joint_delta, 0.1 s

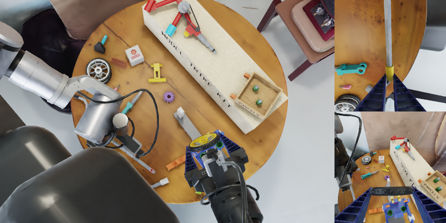R joints -35 -65 72 -119 -38 8 -88, 291 -26 298, 31 81 -50, 95 -32 6, 80. L joints -21 44 -71 -101 32 66 101, 124 180 75, -11 -5 -99, -98 -19 12, 15. Camera 166 -33 1312, 11 12 -99, 74 -67 0

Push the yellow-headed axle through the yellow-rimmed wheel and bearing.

R486488518490502516489460 L469507512479546534516485
